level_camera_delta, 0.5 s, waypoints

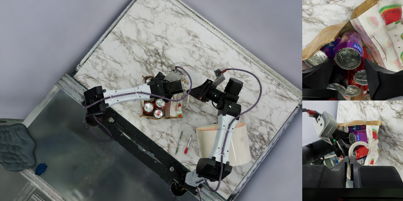R 183 994 123, -70 50 51, 55 83 -6, 8. L 47 1089 134, 18 94 28, 79 2 -61, 70. Camera 1204, 0 100 8, 100 0 0

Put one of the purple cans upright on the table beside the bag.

R500501500500500500492 L511513504498500501499
